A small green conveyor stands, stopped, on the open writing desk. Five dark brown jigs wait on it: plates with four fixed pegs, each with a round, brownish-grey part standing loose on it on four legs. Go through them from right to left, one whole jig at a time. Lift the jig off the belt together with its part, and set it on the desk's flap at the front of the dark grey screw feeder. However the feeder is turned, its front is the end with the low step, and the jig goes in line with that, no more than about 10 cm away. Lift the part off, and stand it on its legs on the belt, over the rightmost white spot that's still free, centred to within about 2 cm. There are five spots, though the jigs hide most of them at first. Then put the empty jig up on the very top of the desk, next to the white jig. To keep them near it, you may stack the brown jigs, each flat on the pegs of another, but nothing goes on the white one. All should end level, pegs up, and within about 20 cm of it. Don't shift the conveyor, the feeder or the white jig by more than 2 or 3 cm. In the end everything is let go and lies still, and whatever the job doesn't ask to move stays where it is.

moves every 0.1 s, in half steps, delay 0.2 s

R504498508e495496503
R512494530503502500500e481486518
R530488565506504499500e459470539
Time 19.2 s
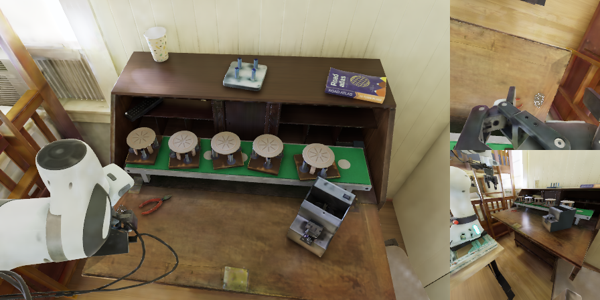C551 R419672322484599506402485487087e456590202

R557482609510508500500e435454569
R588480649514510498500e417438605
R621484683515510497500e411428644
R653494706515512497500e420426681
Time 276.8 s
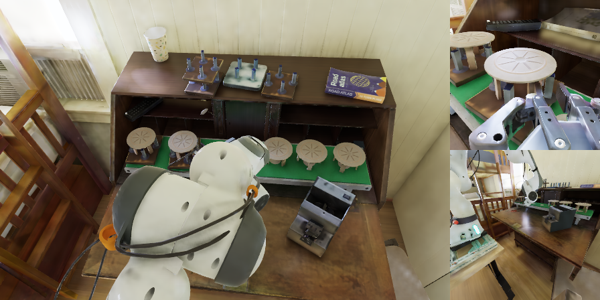C551 R465704418444523579582501558025e482597294

R485530534
R488530531
R492530527
R495528522
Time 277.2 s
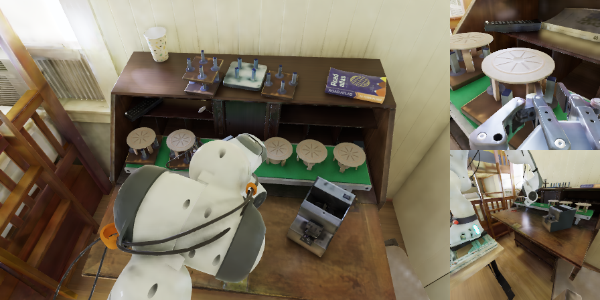C551 R464704421444523579582501557025e482598295

R497528520
R496528518
R498524516
R498518512
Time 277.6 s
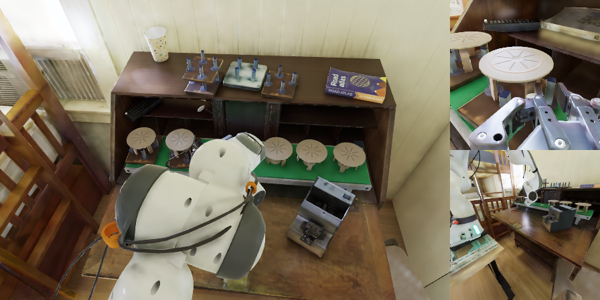C551 R463705422444524580582501557025e482599296

R501510506
R503502502
R504496498
R504494498
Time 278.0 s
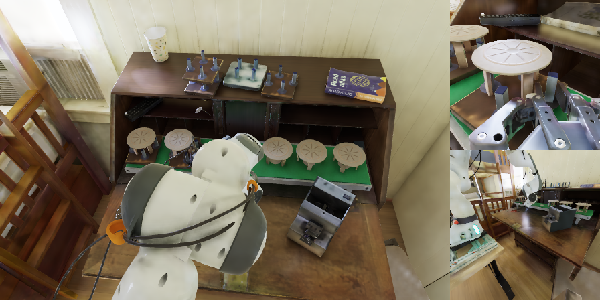C551 R463708424445524580582500557025e483602298

R502494497
R504494495
R502496494
R502496494
R502496494
R502496494
R501496496
R499494494
R499496494
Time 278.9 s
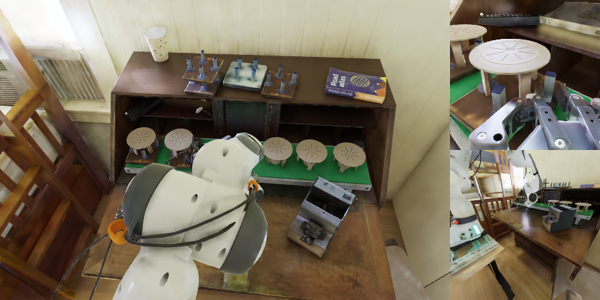C551 R463708424445524580582500557025e483602298

R498496496
R498500493
R498500493
R497500495
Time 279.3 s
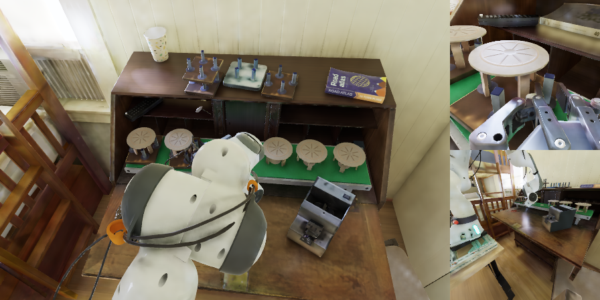C551 R463708424445524580582499557025e483602298

hold
hold
hold
hold
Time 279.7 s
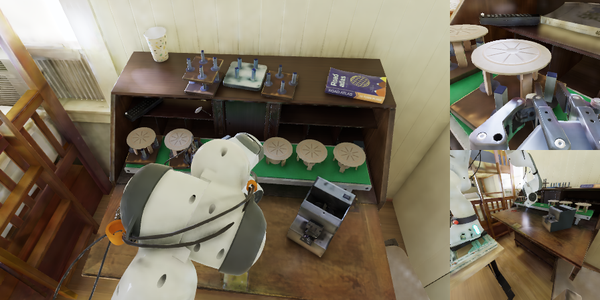C551 R463708424445525580582499557025e482601298

hold
R502500501499508502495
R502500501499516502495
R500500500500522500492
R496502499501524496500
R492502497501524496479
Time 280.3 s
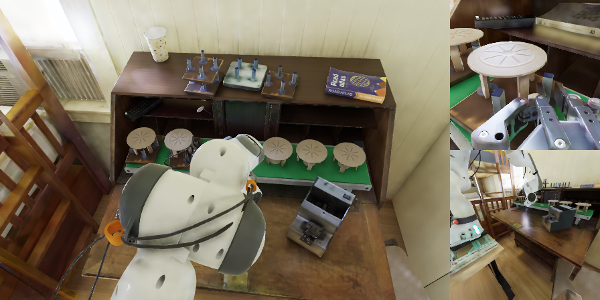C551 R464707424449524583585502552020e482601297

R494502498499524494484
R494502498501516493485
R496502499499510494486
R496490499499504494487
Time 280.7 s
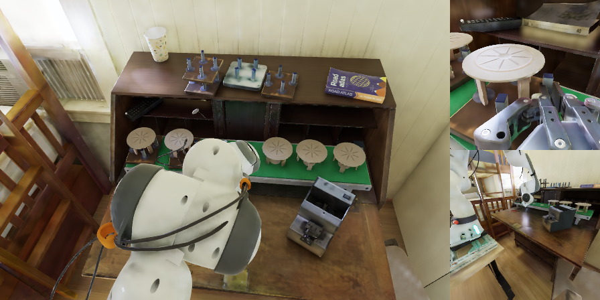C551 R464707424460523589591502540013e480599296

R496478499499500494487
R495460496
R495442496
R496442499
